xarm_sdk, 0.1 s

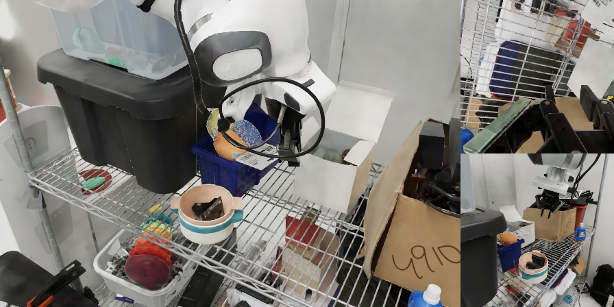R 702 -105 227, 30 -3 -95, 88 39 26, 34. Camera 84 -394 672, 68 48 -55, 58 -81 0
arm.set_servo_cartesian([701.9, -105.0, 227.5, 164.6, 8.1, 111.5])
arm.set_gripper_position(325)

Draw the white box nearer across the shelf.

arm.set_servo_cartesian([772.9, -111.8, 213.5, 167.6, 1.3, 94.1])
arm.set_gripper_position(328)
